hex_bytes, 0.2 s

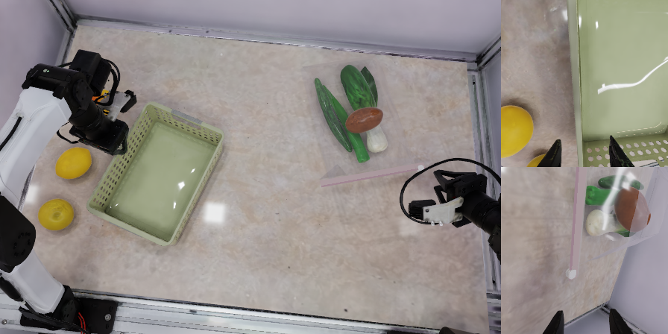R 418 788 233, -25 69 68, -23 -73 65, 36. L -288 800 316, 9 99 -5, 91 -11 -40, 38. Camera 920, 1 95 32, 100 -1 0

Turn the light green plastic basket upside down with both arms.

8588597B184087C9029F17E67DF8C47FB7E97FD975
